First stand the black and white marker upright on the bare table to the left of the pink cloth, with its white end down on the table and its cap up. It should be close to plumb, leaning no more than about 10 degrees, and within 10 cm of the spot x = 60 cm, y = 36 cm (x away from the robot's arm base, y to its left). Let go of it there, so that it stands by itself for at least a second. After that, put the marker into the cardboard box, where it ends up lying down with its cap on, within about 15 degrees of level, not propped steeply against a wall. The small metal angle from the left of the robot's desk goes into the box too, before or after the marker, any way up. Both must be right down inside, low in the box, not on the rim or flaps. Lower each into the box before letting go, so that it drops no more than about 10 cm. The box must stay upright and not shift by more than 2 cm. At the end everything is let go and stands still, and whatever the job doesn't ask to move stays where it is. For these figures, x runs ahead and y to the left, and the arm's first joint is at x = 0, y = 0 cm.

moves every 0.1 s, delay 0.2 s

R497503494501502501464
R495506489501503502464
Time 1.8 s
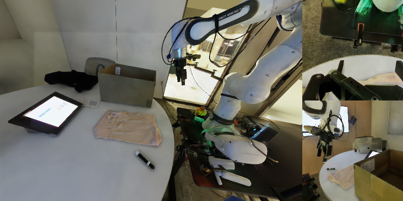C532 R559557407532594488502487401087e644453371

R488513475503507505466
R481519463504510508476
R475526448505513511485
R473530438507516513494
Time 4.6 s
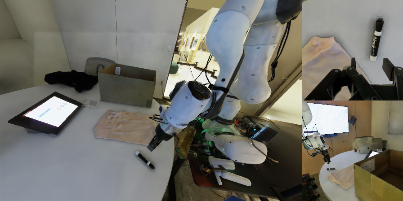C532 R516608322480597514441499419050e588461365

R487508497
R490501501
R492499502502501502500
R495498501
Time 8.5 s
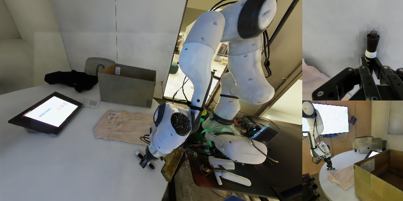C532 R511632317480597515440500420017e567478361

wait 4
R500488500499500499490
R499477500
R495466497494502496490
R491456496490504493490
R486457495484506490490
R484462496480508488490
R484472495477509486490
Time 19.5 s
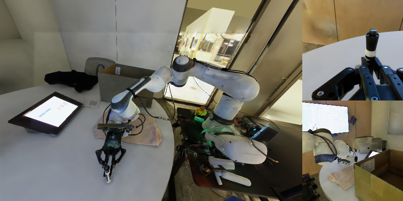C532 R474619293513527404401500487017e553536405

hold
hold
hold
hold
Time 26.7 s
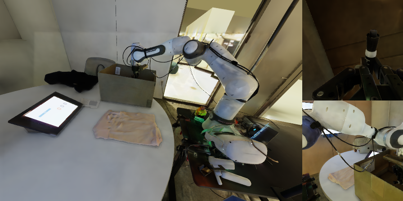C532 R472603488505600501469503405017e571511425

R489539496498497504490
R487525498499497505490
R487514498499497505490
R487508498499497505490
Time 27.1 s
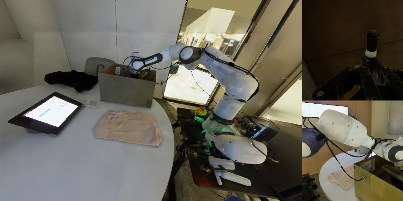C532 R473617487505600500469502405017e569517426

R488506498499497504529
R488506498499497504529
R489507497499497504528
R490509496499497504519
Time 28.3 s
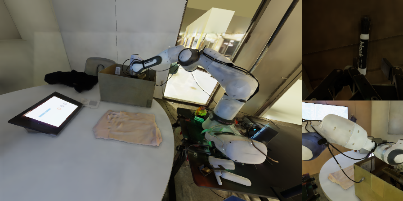C532 R469619487501600501472501404046e568520426

R502500499
R502500499
R502500498
R502500498
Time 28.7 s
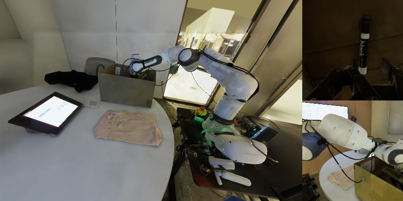C532 R469619487500600500472500404046e569520426

R502500498
R502500498
R502500498
R502500499
R502500499
hold
hold
hold
R501498500
R501498500
R501498500
R501498500
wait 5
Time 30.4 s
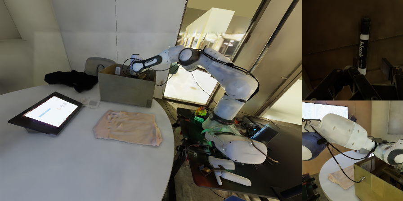C532 R470619487500600500472500404046e569519426

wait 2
R500492500
R499483500
R500464500
R501448499
R502431498
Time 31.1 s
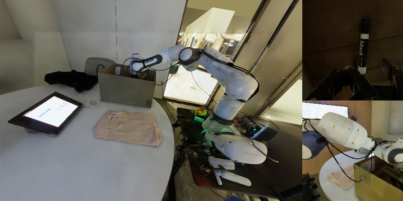C532 R469615488500600501472500404046e569517426

R503420497
R504415496
R504415496
R505417496
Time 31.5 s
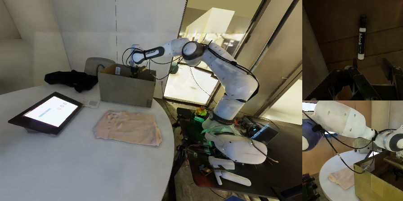C532 R469597488500600501471501404046e571509425

R504419496
R507424485498499497528e499479484
R510429474498498496528e501474482
R516445456498496493525
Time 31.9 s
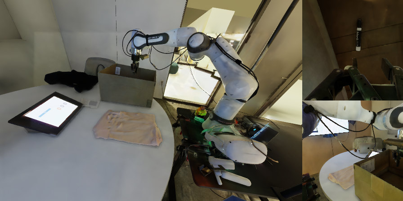C532 R471568485501600500471500404049e573497420

R522459442499495491516
R529479431499495490507
R536492425499495489500
R541500422499496488500
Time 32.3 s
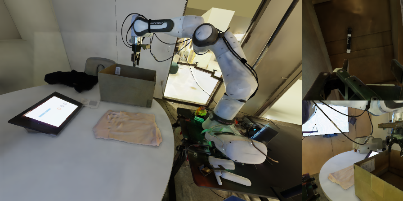C532 R474552470507600497477499403074e576487414

R544502422499496488500
R544503423499497488500
R544503425500497489500
R544505426500497489500e523466461
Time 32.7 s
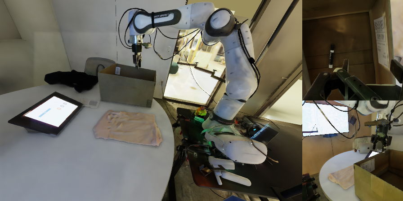C532 R484553446519598495483499402074e583474405

R543507427501497489500
R542510428501497489500
R540512429501497490500
R539514430501497490500
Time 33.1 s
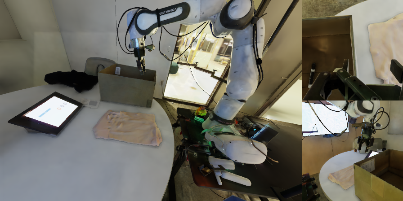C532 R496556423532595495487499401074e588466396

R538516431501497490500
R537519432501497491500
R535521433501497491500
R534523434502497491500
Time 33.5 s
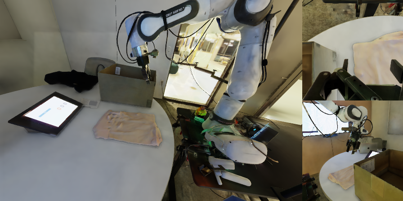C532 R507562404542591495491499400074e591461388

R532525434502497491500
R531526434501497492500
R529526433501497492500
R527527433501497493500
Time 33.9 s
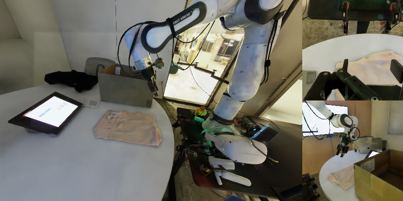C532 R522572381555583497495500400074e592460382

R525528432500497493500
R523530431500497493500
R521533429499497493500e472514492
R520535428499496492500e466518492
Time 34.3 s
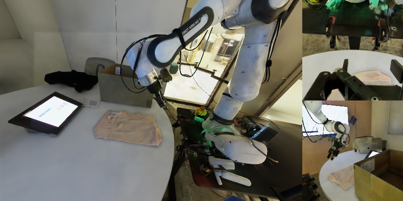C532 R534579364563577500499501400074e591460379

R520536427499496492500
R521537427499494493500
R521538427499492493500
R522539426499489494500
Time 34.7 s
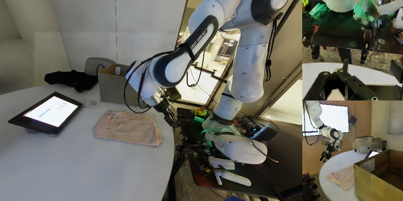C532 R547589342572569505506502400074e583464375

R522540425499487495500
R521541425499484496500
R519542427500481497500
R514540432500481498500
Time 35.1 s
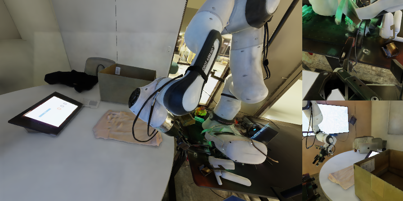C532 R559598326576564513516501401074e574470371

R510538436499482499500
R502532448499486500500
R496526459499490500500
R488518472499495501500
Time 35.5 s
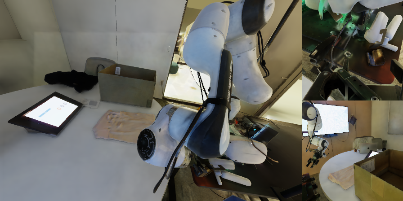C532 R569607309575560529536500407074e565480361

R483512481e489519489
R481508486e492513493
R481506488
R483505488
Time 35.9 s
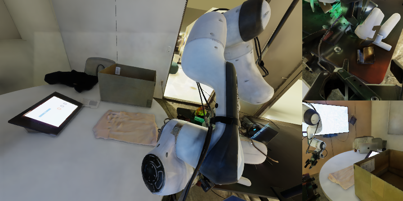C532 R572612303574559532541499409074e561485356

R485505488
R487504490
R489503492
R492502495
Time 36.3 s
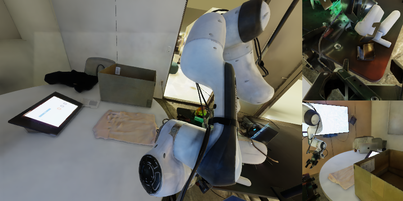C532 R570612302573560533542499409074e561486356

R494500497
R497499500
hold
hold
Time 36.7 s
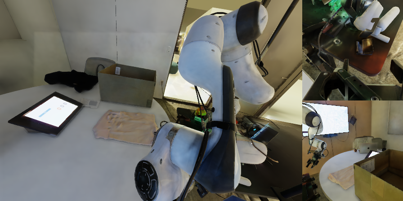C532 R567613300573560533542499409074e560488355

R501499501
R501499501
R501499501
R501499501
R501499501
R501499501
R501499501
R501499501
R501499501
R501499501
R501499501
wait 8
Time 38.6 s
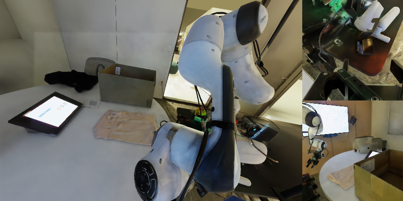C532 R567613301572560533542500409074e560488355

hold
hold
R508506502500500500485
R516511504500499500485
R525518507499499501488
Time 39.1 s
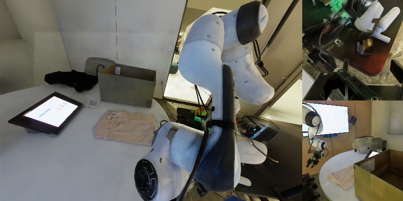C532 R568613301572560533542500409071e560488355

R531523510499498501500
R531524511
R529523511
R524522510
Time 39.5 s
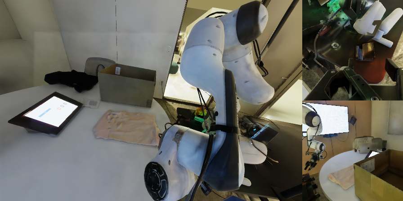C532 R575617303572560534543499410058e560488355

R521522510
R516520509
R512519507
R509517505
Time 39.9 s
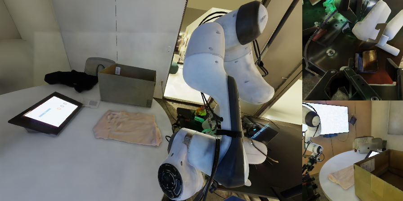C532 R584622306572560535544499410058e560488355

R508516503
R505513501
R503511499
R500509498
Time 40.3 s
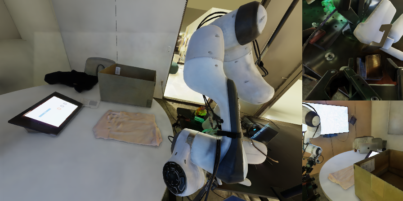C532 R586625308571561535544500410058e560488355

R499509497
R500508498
R500506498
R500504498
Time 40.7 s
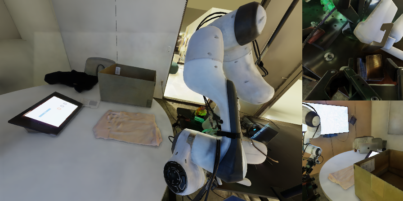C532 R587626309571561534544500410058e559489355

R499502497
R498500497
R497499498
R498499499
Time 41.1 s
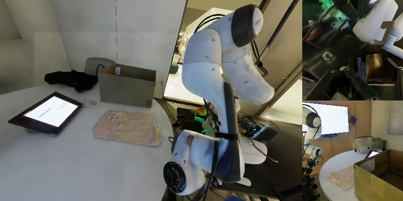C532 R587628308572561534543499410058e559490355

hold
hold
hold
hold
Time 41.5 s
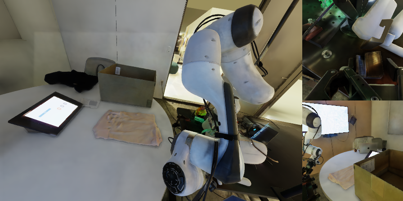C532 R586628308571561534543499410058e558490355

R500499501
R500499501
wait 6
R500499501500500500460
R500499500500500500460
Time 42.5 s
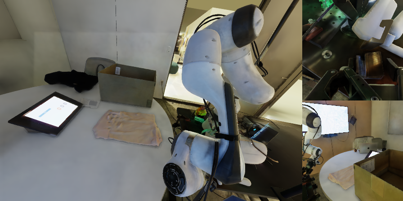C532 R587627308571561534544499410058e559490355

R500499500500500500460
R500500500500500500460
R500500500500500500460
R500500500500500500460
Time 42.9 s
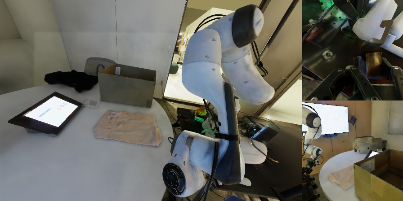C532 R586627308572561535544500410043e559490355

R500500500500500500460
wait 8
R494494497
R488488494
R479479490
R472471486500501500490
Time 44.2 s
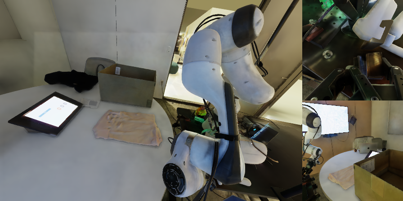C532 R585627308571561535544500410043e559490355

R467464487499503500490
R465459489499505500490
R462454506498511500490
R460452523497516501490
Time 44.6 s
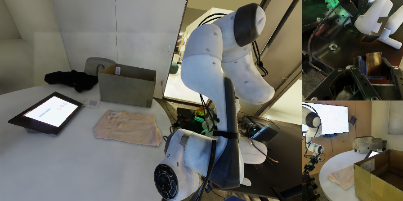C532 R577622305571561535543502410043e559488356

R458450542496520502490
R458449554496522502490
R462449562496520504490
R465450563496518505490e551452527
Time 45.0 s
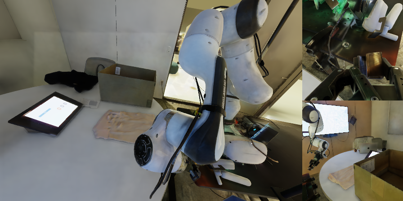C532 R561609313574564522526502404043e565480364

R469452563497515507490
R470453562497512509490
R471454562497508511490
R471455563497505511490
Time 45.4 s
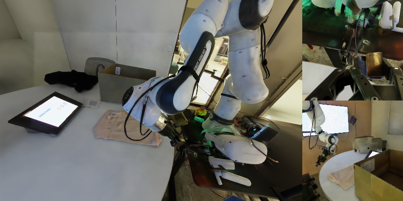C532 R548597330573567509510501401043e574470373

R472457564497503512490
R471459565497502512490
R470460566498501513490
R468460567498500513490
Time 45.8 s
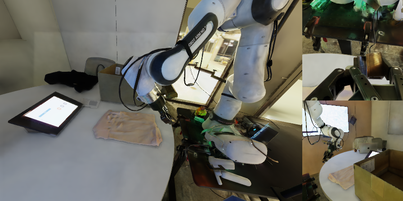C532 R536585349565576503504501400043e586462375

R466460569499499513490
R464461569499498513490
R464462569499498512490
R463462569499498512490
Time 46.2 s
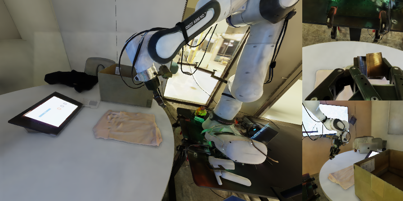C532 R524572371552585501502501400043e595458376

R462464569499498512490
R461465570499498512490
R461469571499498512490
R459473572498498513490
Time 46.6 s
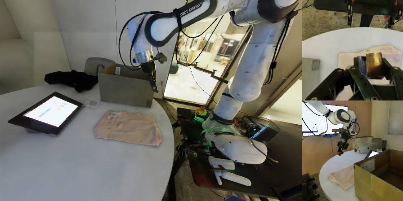C532 R513560391541591501501501400043e598457378

R457480574498498513490
R454486576498498513490
R452494578498498512490
R451499579498498512490
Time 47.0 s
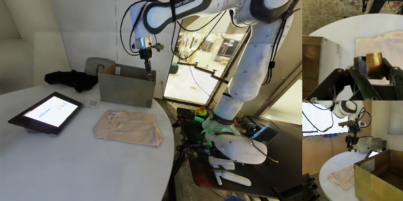C532 R503550412529596501501501400043e597458383

R450504581498498511490
R450507582499498511490
R450511583499497511490e463534540
R450514584499497512490e462539541
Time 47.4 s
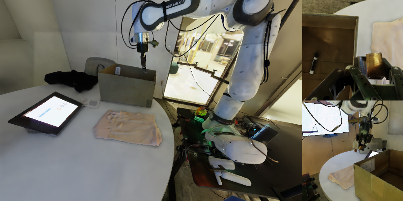C532 R491548434518598501500501400043e591463391

R452525582499497511490
R452535577498498511490
R457554564498498510490
R463569554498498509490
